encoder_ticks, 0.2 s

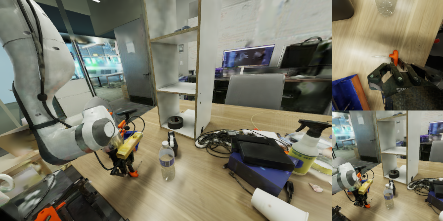R joints 44 36 -24 -150 -23 182 -62, 366 84 20, 7 -23 -97, -95 -32 1, 18. Camera 204 -281 487, 74 54 -41, 56 -83 -8
2548,2457,1770,339,1782,4116,1341,18

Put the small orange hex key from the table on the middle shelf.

2556,2434,1764,330,1779,4101,1340,0
